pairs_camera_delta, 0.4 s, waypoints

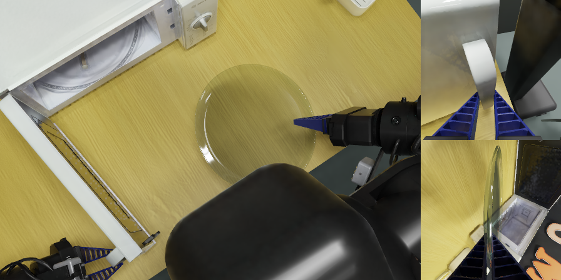R 164 -32 962, -79 0 61, -60 20 -77, 8. L -172 217 957, 80 -20 56, 34 93 -14, 23. Camera 1116, 0 -17 -99

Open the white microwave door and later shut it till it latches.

R: position x=-114 y=+3 z=+41 rotation rx=-3.7 ry=-17.2 rz=+21.8 grip=-8 | L: position x=+0 y=+0 z=+0 rotation rx=+0.0 ry=+0.3 rz=-0.2 grip=-23
